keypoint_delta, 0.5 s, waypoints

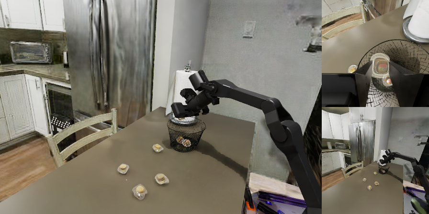R 113 341 812, -45 72 52, 82 10 57, 25. Camera 496, 2 35 94, 100 -6 0

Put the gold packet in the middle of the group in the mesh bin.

R492539526501508483490507482
